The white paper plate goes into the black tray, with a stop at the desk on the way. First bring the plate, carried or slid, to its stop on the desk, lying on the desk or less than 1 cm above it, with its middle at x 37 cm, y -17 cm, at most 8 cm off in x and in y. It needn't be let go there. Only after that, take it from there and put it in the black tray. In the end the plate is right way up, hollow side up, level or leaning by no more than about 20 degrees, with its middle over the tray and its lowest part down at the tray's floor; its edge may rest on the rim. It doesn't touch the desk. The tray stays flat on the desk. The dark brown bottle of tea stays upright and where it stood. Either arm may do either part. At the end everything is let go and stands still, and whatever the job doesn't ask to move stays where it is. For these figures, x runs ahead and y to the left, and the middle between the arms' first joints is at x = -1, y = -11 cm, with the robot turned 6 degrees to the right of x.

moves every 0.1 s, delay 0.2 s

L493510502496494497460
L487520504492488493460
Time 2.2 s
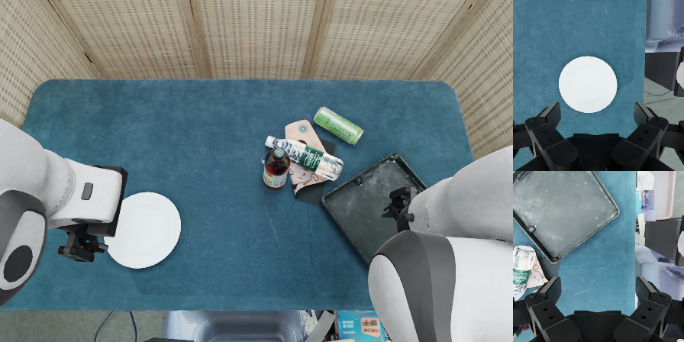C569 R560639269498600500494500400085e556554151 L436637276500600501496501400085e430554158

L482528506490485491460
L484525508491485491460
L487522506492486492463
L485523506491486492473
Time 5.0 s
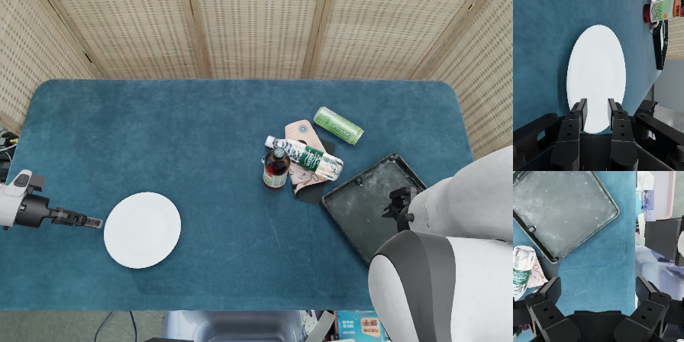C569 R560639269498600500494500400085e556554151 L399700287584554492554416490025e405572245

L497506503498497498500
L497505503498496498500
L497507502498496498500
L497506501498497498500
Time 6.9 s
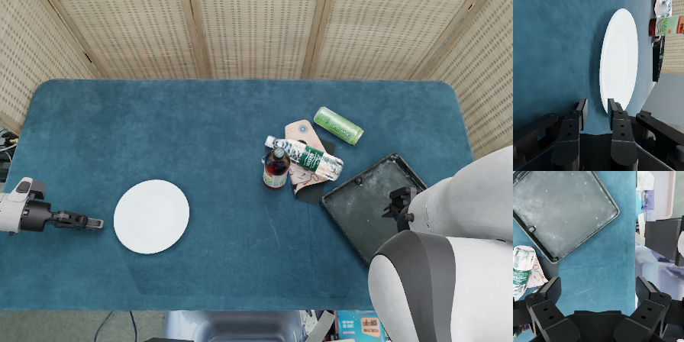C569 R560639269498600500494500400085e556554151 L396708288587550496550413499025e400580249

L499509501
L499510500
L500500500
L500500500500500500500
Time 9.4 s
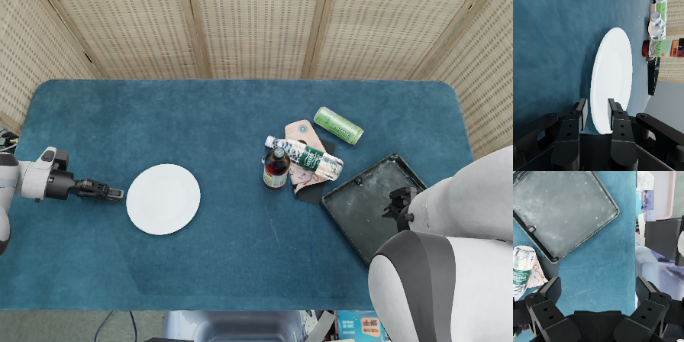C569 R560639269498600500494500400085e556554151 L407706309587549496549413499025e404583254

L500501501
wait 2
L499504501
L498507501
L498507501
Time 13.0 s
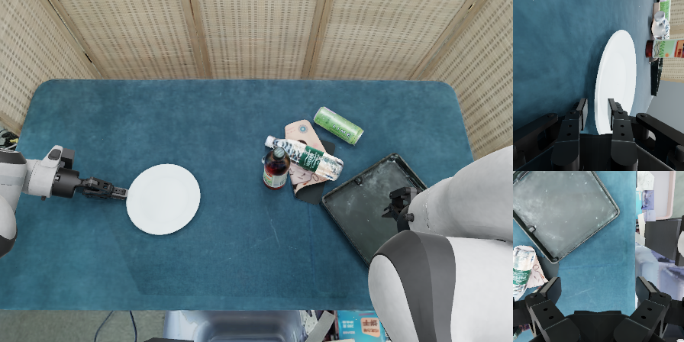C569 R560639269498600500494500400085e556554151 L410709310587550495550413498025e404585255

L505498500
L507498501
L508499500
L508499500
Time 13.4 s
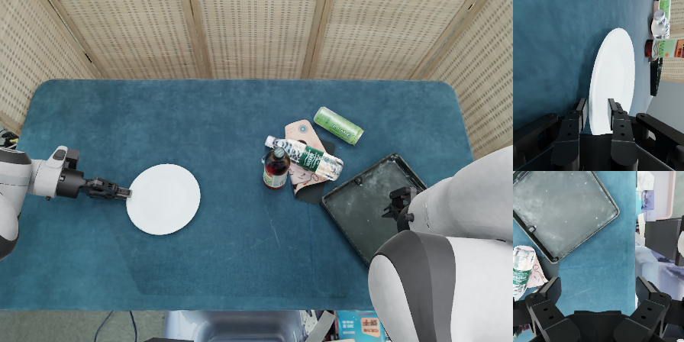C569 R560639269498600500494500400085e556554151 L413709309587550495550413498025e406584255

L504499500
L502498501
L500498501
L500498501
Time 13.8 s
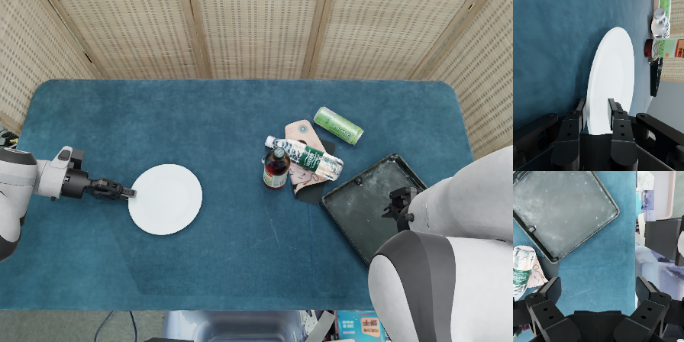C569 R560639269498600500494500400085e556554151 L415709309587550495550413498025e407583255

hold
hold
hold
hold
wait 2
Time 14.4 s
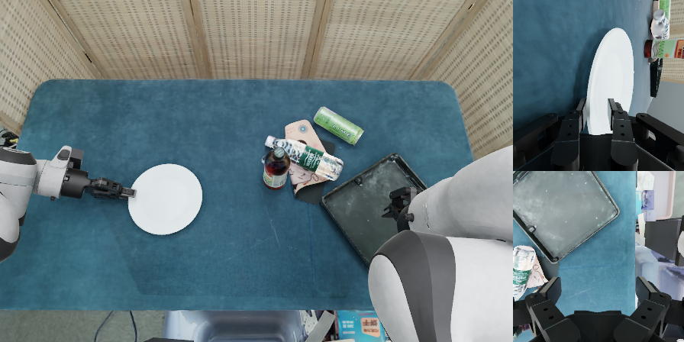C569 R560639269498600500494500400085e556554151 L415709309586550496550413498025e407583254

L499499500500500500475
L499498500500500500475
L500497500500500500478
L501497499500500500488
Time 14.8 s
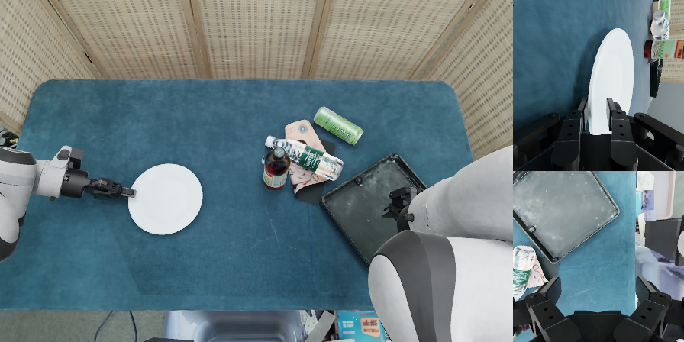C569 R560639269498600500494500400085e556554151 L414708310586550496550413498013e407582254

L509488495500500496494
L518479491500501493494
L526479487500501494495
L528485487500500496495
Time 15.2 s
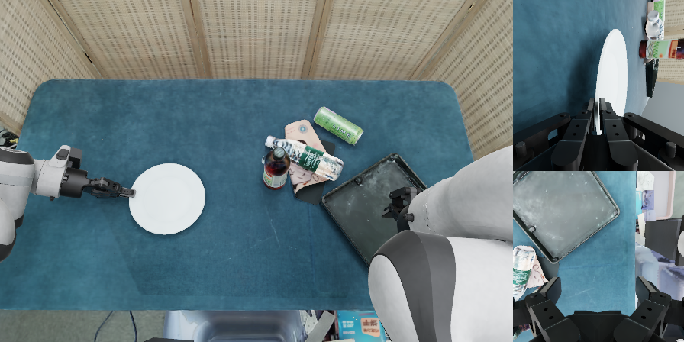C569 R560639269498600500494500400085e556554151 L418703308589545496545411498005e407580252

L532492485
L532496485
L532498485500500500496
L532498486
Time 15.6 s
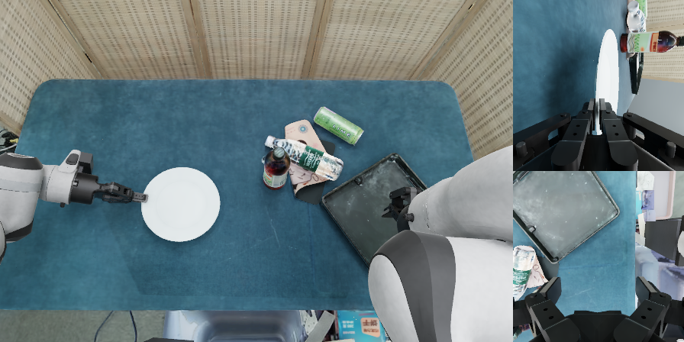C569 R560639269498600500494500400085e556554151 L430699302591542495542409498005e411574249

L532501486
L531501486
L532500486
L531500486
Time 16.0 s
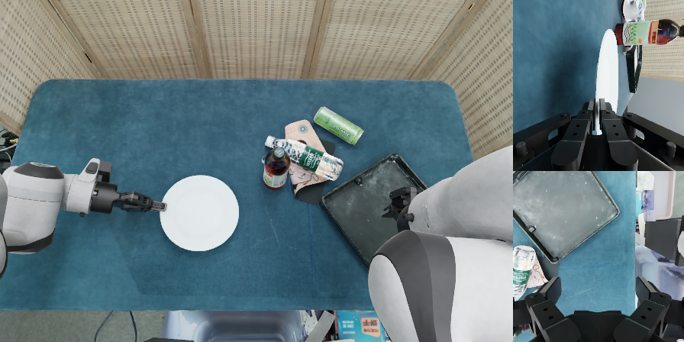C569 R560639269498600500494500400085e556554151 L444698296591541495541409499005e416569246

L532501486
L532501485
L532502486
L531503486
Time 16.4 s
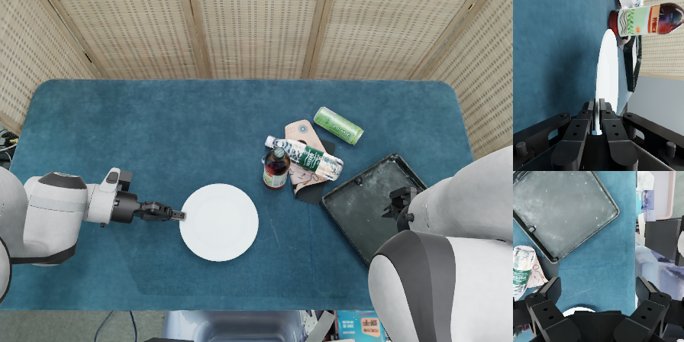C569 R560639269498600500494500400085e556554151 L457699290591541495541409499005e421566243

L531505487
L530507487501500502496
L518505493
L515506494
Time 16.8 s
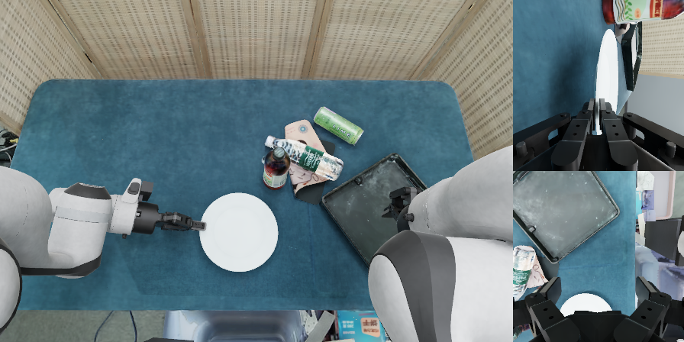C569 R560639269498600500494500400085e556554151 L470701285591542495542409499005e425564242

L514507494500499501496
L518510491
L513507495501500502496
L507506499
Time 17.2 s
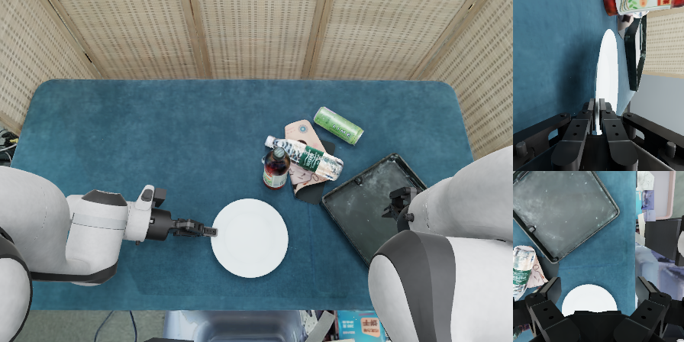C569 R560639269498600500494500400085e556554151 L477703281590544495544410499005e428564242

L504508499501500502496
L507509498
L508508498
L506507498
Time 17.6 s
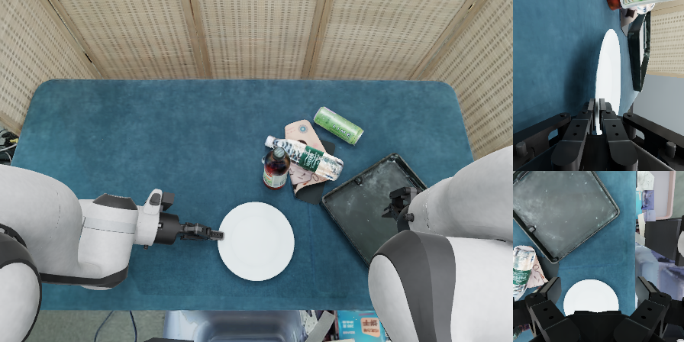C569 R560639269498600500494500400085e556554151 L479705281589546496546411498005e429564242

L504508498500500502495
L506508497
L506507498
L503505499
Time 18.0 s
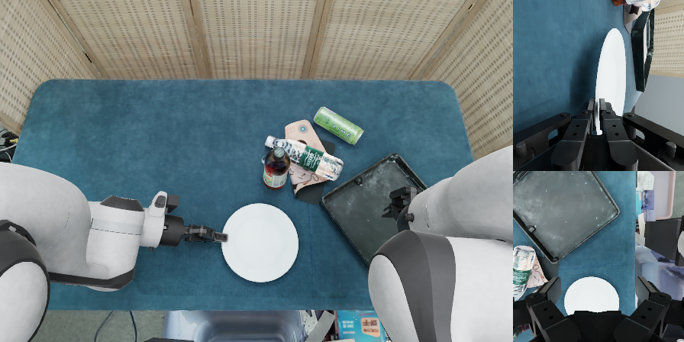C569 R560639269498600500494500400085e556554151 L481707280588547496547412498005e431565243

L500504500
L500503501
L500503501
L500503501
